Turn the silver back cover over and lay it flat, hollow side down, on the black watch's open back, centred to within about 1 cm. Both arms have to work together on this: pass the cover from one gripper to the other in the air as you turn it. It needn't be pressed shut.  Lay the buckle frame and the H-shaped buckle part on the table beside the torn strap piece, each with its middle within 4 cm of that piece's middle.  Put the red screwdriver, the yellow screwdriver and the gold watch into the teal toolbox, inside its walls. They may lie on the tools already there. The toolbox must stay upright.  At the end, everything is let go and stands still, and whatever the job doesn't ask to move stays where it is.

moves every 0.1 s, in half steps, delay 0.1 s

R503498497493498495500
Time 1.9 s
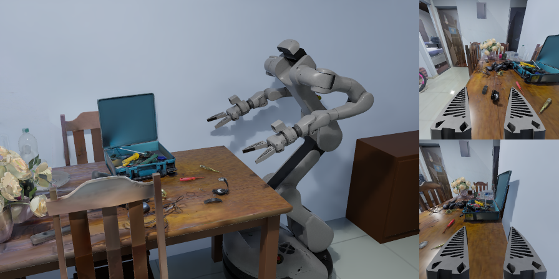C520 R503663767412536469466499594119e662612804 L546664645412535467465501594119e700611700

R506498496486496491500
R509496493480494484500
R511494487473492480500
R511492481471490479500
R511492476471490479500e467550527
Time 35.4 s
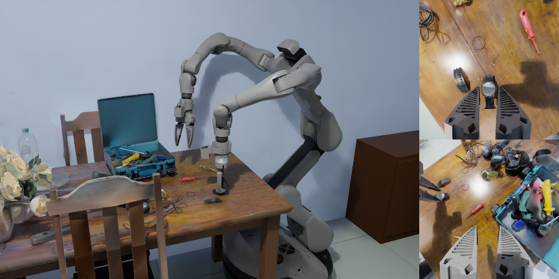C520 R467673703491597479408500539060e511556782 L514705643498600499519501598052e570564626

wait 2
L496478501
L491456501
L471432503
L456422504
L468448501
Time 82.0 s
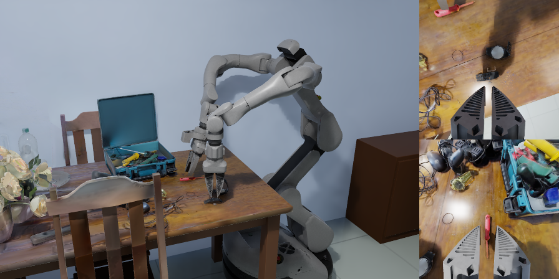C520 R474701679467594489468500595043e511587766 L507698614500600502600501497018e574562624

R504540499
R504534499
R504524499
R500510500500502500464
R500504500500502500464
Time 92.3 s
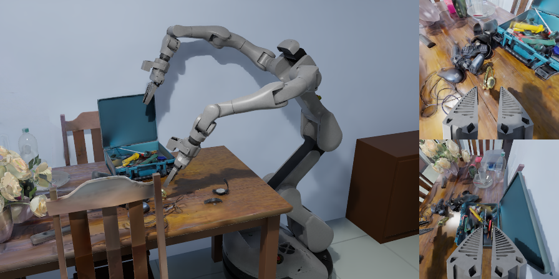C520 R415623735458589481457499590025e513549793 L452691635450586514529502596063e566576628

L482518509
L485514507
Re505486498 L482506509502498501500
Re505486498 L485506507
R499492496 L487504506
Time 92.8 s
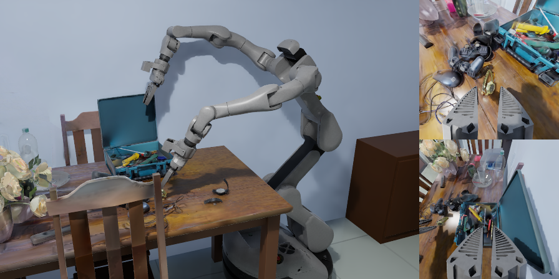C520 R415623736458589481458499591025e514548793 L448694636450586513527501596063e562579633

L487502506
R501504504 L487504506
L490504505
L494504504
L496502501
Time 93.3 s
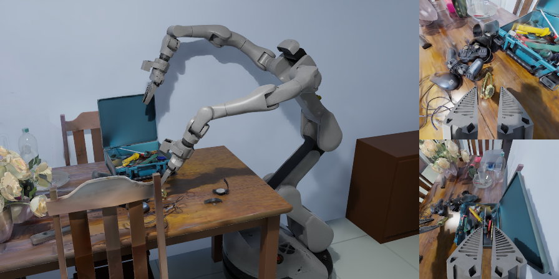C520 R415623736458589481458499591025e514548792 L445695638450586513527501596063e560580636

hold
hold
hold
hold
L500506500501506503500
L497510501502514505500
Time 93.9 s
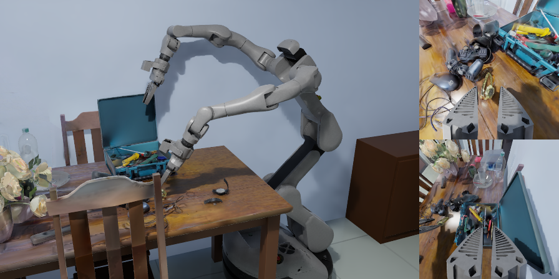C520 R415623736458589481458499591025e514547792 L445695638450585514528501596063e559581636

L497522497503522510500
L495530496504528512500
L501546498502518507500
L500558500
L502550505
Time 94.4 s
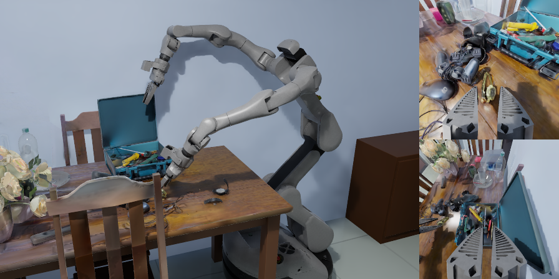C520 R415623736458589481458499591025e514547792 L444702637447581524543501590063e558587639

L503536503
L501516503500500500460
L501508503500500500460
L500502500500500500470
L501502498500500500470
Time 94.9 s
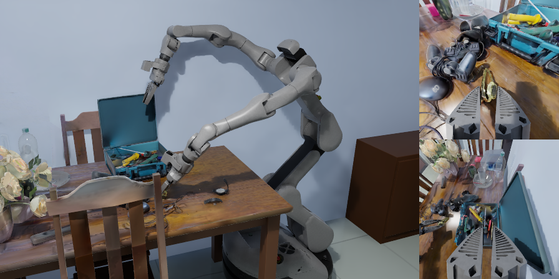C520 R415623736458589481458499591025e514547792 L444708638447581524543501590046e556592643

L501502498500500500470
L509454503
L516406508
L509416499
L497456490
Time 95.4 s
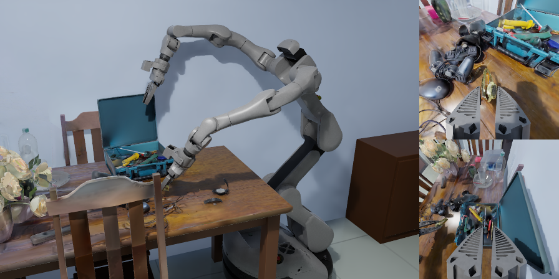C520 R415623736458589481458499591025e514547792 L446700640448582524544501590046e560586635

L494488498
L494492500
L494492500
L496492501
L495492502
L497496501
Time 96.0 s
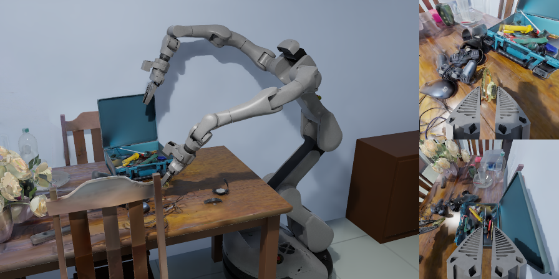C520 R415623736458589481458499591025e514547792 L446697639447582524543501590046e562583633

Le503508497
hold
L507510498
L505506498
hold
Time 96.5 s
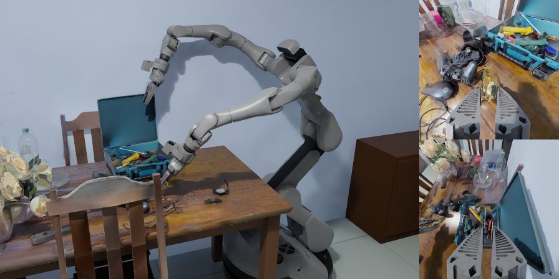C520 R415623736458589481458499591025e514547792 L446696639447581524543501590046e562583632

hold
hold
hold
hold
L500484517502496501490
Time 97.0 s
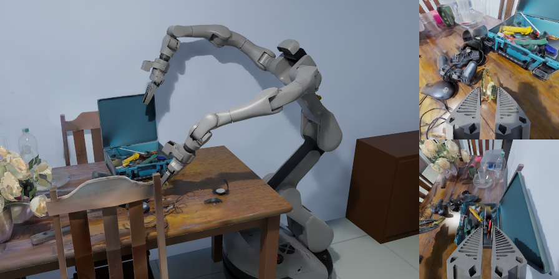C520 R415623736458589481458499591025e514547792 L446696639447581524543501590046e563583632

L501468534504492501490
L499442561507488505490
L499422576509484505490
L501422587511482506490
L500430589508482507490e530508475
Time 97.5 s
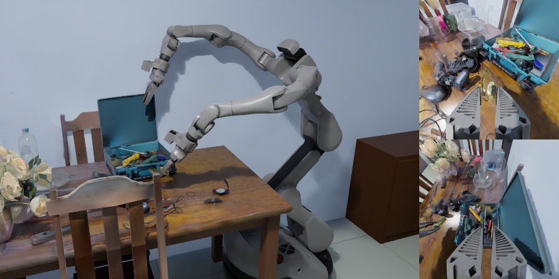C520 R415623736458589481458499591025e514547792 L445684653442578523534497594046e568580626

L500456583507486505490e515520486
L503486575508490501490
L498490571508490503490
L494486553505494504490
L491494556506494502490
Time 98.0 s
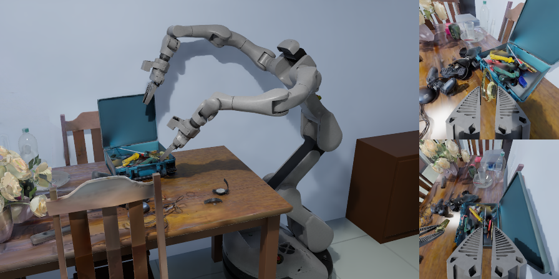C520 R415623736458589481458499591025e514547792 L444674670436574521523493597046e571583624

L484494564506490502490
L481494583507490505490
L490496558505494504490e488530517
L490500558506492502490e487534519
L487506566506490502490
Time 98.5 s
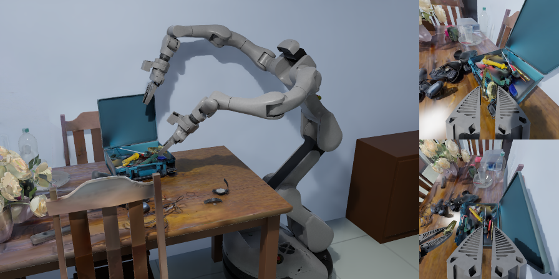C520 R415623736458589481458499591025e514547792 L440672684433572518515489598046e567588628

L485506584508490503490
L489500560506494502490
L489500560506494502490
L482498564507490505490
L480500580509488503490
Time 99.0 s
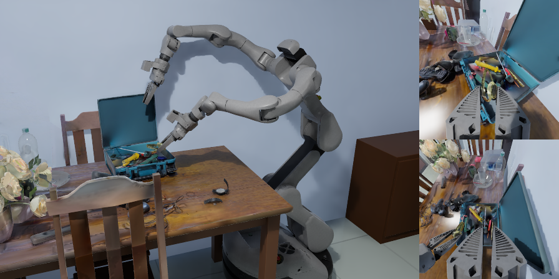C520 R415623736458589481458499591025e514547792 L437672698430569516509486599046e563594634

L489502555506492502490
L489500555506492502490e483528536
L484500562506490502490
L485504579508490503490
L489502555506492502490
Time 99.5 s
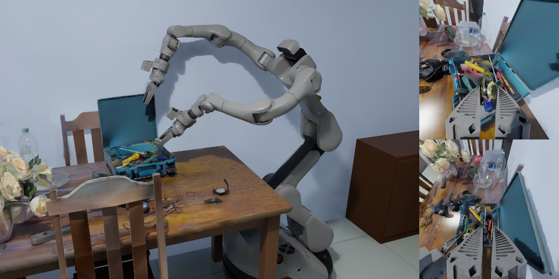C520 R415623736458589481458499591025e514547792 L433672714427567514501481598046e557600645

L488502553503492503490
L483502560505490504490
L483502577508490503490
L490504554504492501490
L488512553503492503490
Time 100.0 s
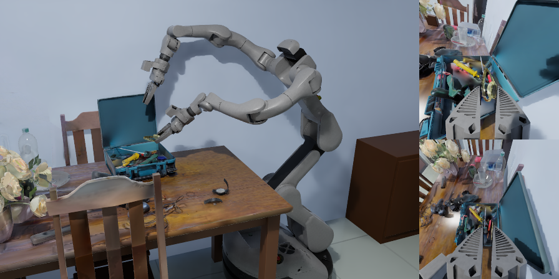C520 R415623736458589481458499591025e514547792 L429672728424564511494476597046e553604658

L483520560503490503490
L484524569506490502490
L484534558504496501490
L485546543
L487542529
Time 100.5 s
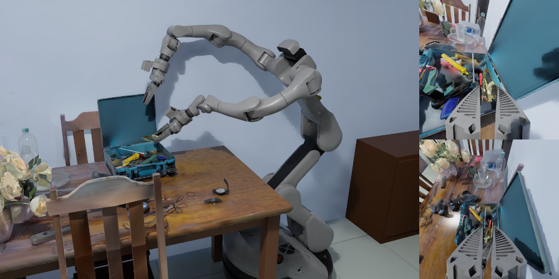C520 R415623736458589481458499591025e514547792 L424678741422562508489473596046e550605673

L492534523
L494530517
L494528511
L495522509
L497516508
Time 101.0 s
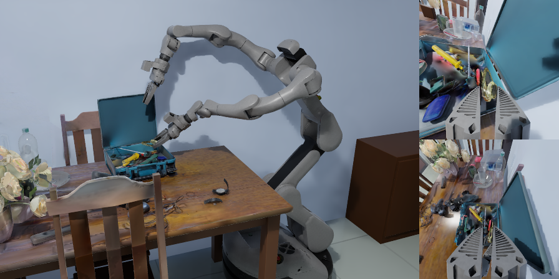C520 R415623736458589481458499591025e514547792 L422686745422562508489473596046e550606682

L497510508
L499510504
L499510502
L500512500
L500512500
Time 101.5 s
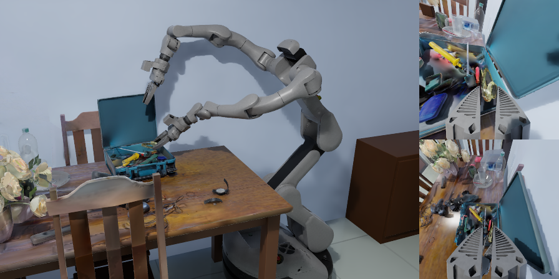C520 R415623736458589481458499591025e514547792 L422689746422562509489473596046e550606685

L500510500
L499506502500500500514
L499502502499500502513
L499500502499500502512
hold
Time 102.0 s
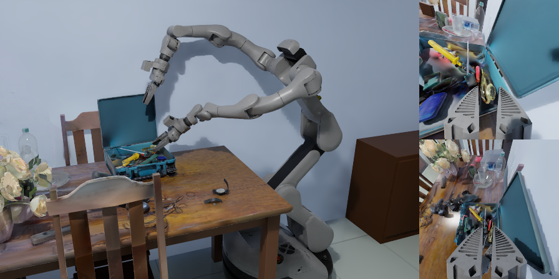C520 R415623736458589481458499591025e514547792 L421691746422562508489473596056e550606687

hold
hold
hold
hold
hold
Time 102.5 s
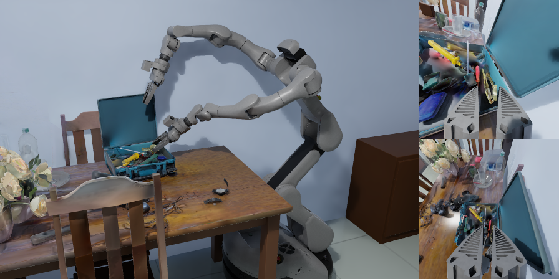C520 R415623736458589481458499591025e514547792 L421691746422562508489473596057e550606686

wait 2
L504486499
L506474500
L513454492
L520438490
L540428476
L558426461
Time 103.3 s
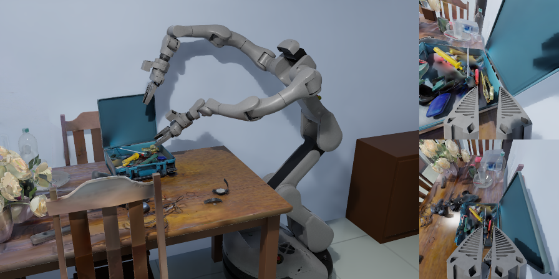C520 R415623736458589481458499591025e514547792 L426681746422561508489473596057e550606677

L569432448
L577440445
L547468464
L494462464499496504500e490444475
L491482488e492474497
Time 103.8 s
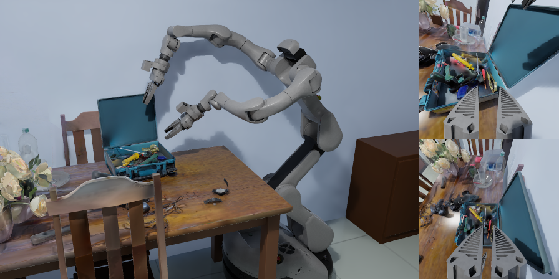C520 R415623736458589481458499591025e514547792 L440669737422562509489473596057e552602657

L497490497
L498494499
hold
hold
hold
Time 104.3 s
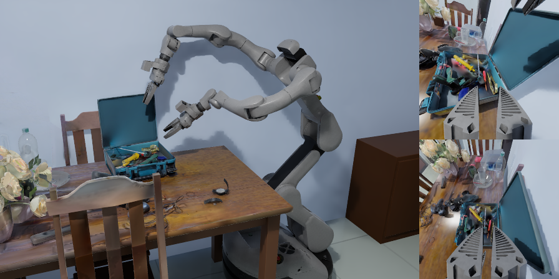C520 R415623736458589481458499591025e514547792 L440667736422562508489473596057e551599657

hold
hold
hold
hold
hold
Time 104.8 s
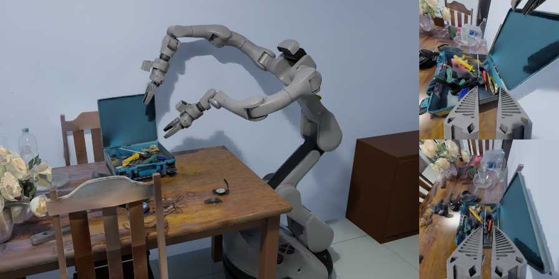C520 R415623736458589481458499591025e514547792 L439667736422562508489473596057e551599657

hold
hold
hold
hold
hold
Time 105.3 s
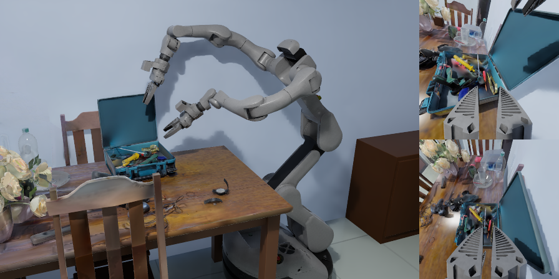C520 R415623736458589481458499591025e514547792 L439667736422562508489473596057e551599657

hold
hold
hold
hold
hold
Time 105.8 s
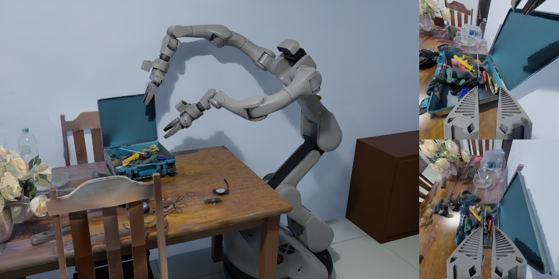C520 R415623736458589481458499591025e514547792 L439667736422562508489473596057e551599657

done
